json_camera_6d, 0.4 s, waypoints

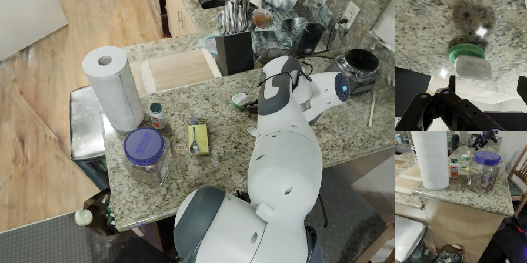R 201 -112 916, -41 -2 91, -73 62 -31, 77. Camera 804, 0 -54 -84
{"arm": {"position": [0.201, -0.112, 0.916], "rotation": [0.556, 0.787, 0.267, -0.725, 0.617, -0.306], "gripper": 0.077}}

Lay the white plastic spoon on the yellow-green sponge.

{"arm": {"position": [0.235, -0.051, 0.898], "rotation": [0.836, 0.547, -0.027, -0.509, 0.757, -0.409], "gripper": 0.076}}
